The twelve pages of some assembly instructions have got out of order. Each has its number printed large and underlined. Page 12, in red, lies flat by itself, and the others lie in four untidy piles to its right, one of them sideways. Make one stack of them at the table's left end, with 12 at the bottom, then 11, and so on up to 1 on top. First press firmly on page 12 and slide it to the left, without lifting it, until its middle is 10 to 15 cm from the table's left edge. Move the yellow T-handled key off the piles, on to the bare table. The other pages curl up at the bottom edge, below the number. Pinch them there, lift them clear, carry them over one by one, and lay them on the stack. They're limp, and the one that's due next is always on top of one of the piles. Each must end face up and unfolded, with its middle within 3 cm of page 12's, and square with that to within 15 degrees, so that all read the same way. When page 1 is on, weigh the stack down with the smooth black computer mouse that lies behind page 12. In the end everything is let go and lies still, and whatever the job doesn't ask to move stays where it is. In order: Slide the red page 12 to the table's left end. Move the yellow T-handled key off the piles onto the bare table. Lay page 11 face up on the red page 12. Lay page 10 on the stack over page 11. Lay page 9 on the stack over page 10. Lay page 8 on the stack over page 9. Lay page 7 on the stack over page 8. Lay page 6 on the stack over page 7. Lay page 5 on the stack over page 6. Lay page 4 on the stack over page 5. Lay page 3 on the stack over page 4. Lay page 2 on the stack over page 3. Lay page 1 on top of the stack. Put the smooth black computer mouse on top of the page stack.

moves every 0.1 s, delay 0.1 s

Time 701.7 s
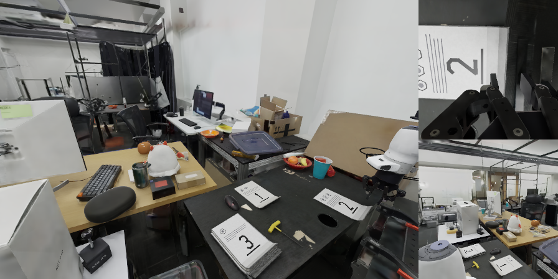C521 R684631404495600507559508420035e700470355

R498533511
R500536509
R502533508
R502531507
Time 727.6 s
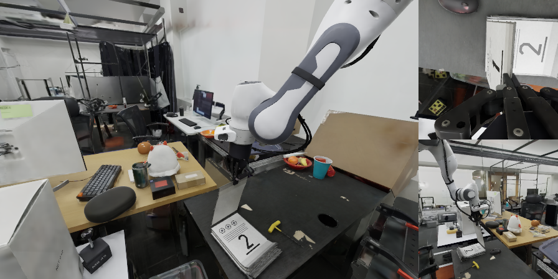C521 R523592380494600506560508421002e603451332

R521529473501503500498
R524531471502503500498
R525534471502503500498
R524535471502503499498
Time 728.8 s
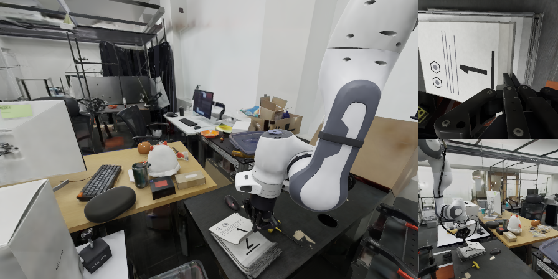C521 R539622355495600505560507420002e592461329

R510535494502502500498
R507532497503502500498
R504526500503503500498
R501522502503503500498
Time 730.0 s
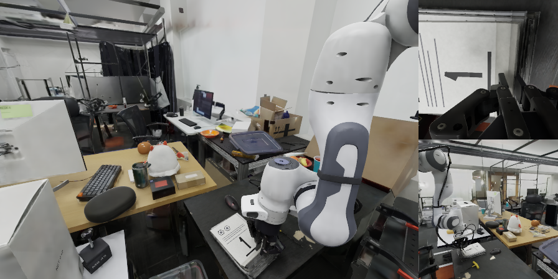C521 R543638351495600505560507421019e584473329

R500502505502503500511
R500502504502502499500
R499502503
hold
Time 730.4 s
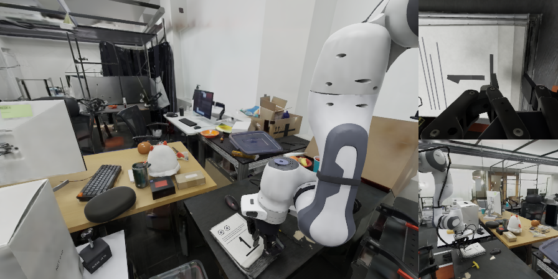C521 R543638352495600506559508420035e584474329

hold
hold
hold
hold
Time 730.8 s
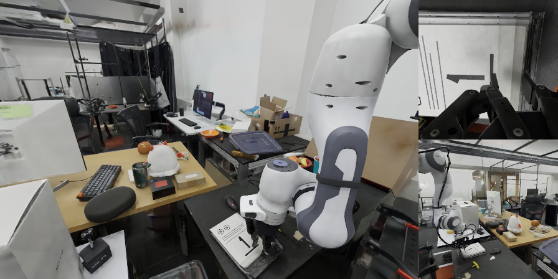C521 R543639352495600507559509419035e583474328

hold
R501477499500500500540
R501455499500500500540
R502456499500500500540
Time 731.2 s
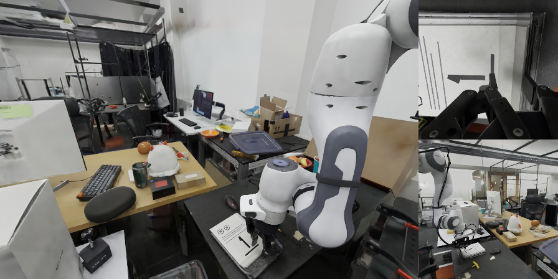C521 R542638352495600507558509419042e584473327

R506463497499500499539
R509475495499500499530
R510486495499500499521
R510492495499499499512
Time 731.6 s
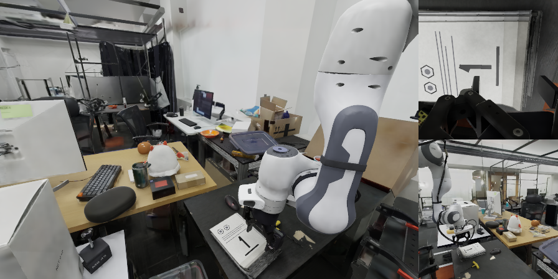C521 R541629353494600508558510419079e587466326

R508493495
R506493497
R503494498
R501495499
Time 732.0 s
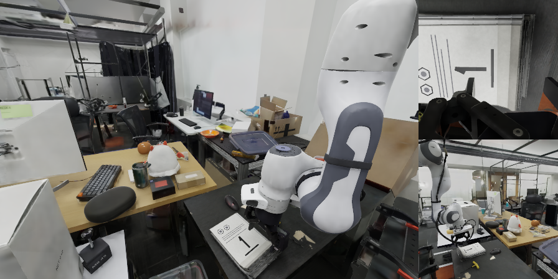C521 R543628352495600507558509419086e588465326

R500498499
hold
hold
R499502500
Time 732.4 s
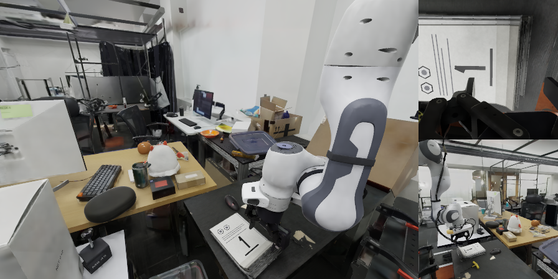C521 R543627352495600507558508419086e589464326

R499502500
R499502500
R499502500
R499502500
R499502500
R499502500
R498502503500502500500e499502501
R494503509500506500500e498504503
R489503518500513500500e498507508
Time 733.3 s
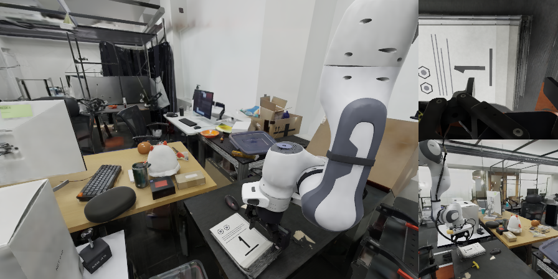C521 R543627352495600507558508419086e589464326

R483504529499521500500e498511513
R478506539499529501500e498515519
R474508549499536501500e498520523
R473509556499541501500e498524527
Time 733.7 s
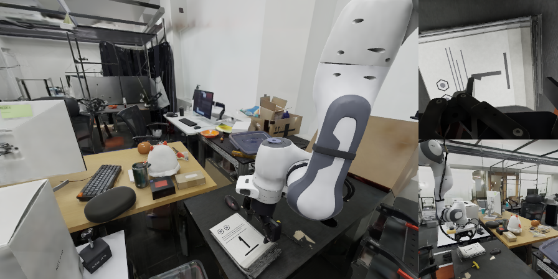C521 R540626360497600507541507409086e589465330

R472509562499546501500e498527530
R473508567498549501500e500529531
R475507570498551501500e501531533
R478506572498552502500e502532533
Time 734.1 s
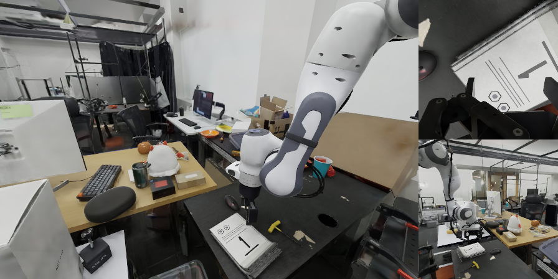C521 R534626379499600506497506400086e591469338

R481505571498552502500e504533533
R485504569498551501500e505533531
R489503565497549501500e506532529
R491502560497546501500e506531527
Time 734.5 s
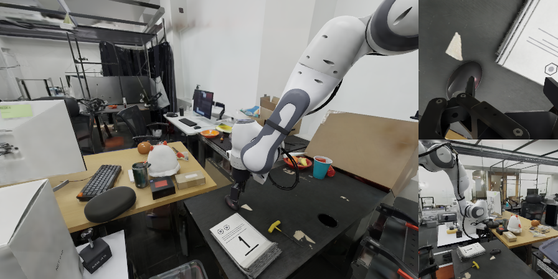C521 R531624400500600503448503415086e594475347

R493502553498541501500e506529523
R495502544498535500500e505526520
R496504534499528500500e503523515
R496505523499520499500e500519510
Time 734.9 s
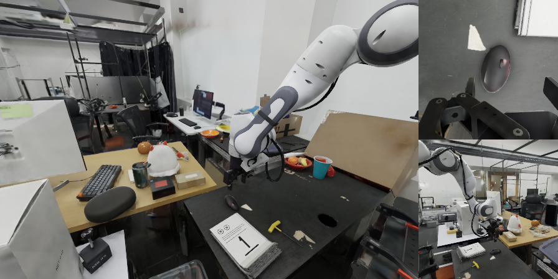C521 R531622416499600500419500441086e597480354

R495507512500512499500e498515505
R495508505500507499500
R495508502500505499500
R497508501500504499500
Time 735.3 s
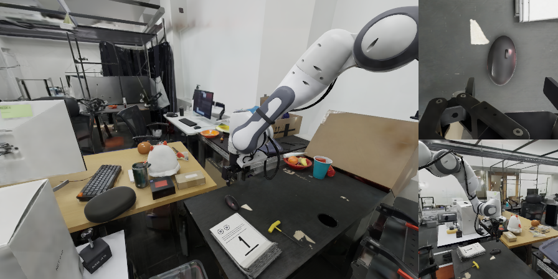C521 R531621420499600499413499450086e598483356

R498507502501503499500
R499506502501503499500
R499505502
R499504502
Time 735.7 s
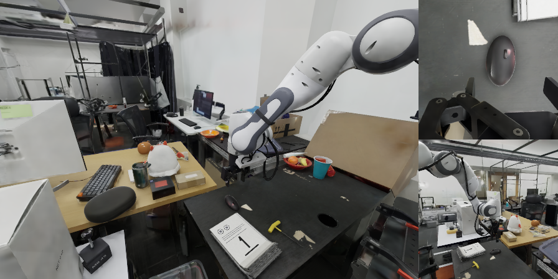C521 R530623420499600499412499452086e597484356

R500502501
hold
hold
hold
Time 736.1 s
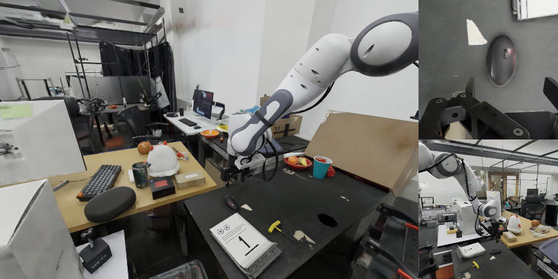C521 R530624420499600499411499454086e597485356

hold
hold
hold
hold
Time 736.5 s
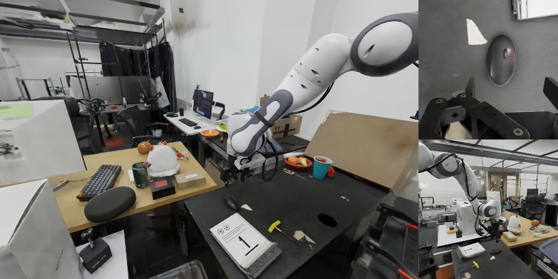C521 R530624420500600500412500453086e597486356

R500510501
R499521502
R497536503500498500500
R494546505
R493548506
R492545507
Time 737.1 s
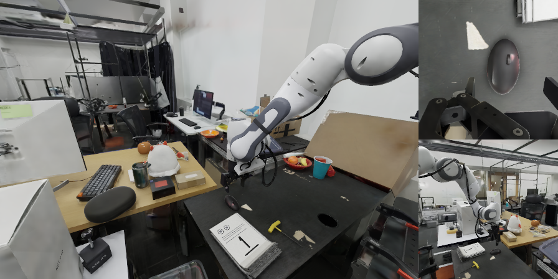C521 R530632419501600499412500453086e596491357

R491539507502498502500
R491528508502498502500
R492521507502498502500
R493517507502498502500
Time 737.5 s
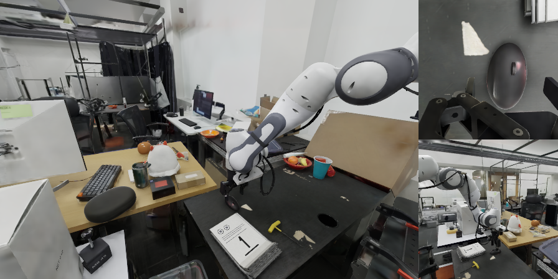C521 R530642420502600498412501452086e594501358

R494515506
R495515506
R496512505
R497511504
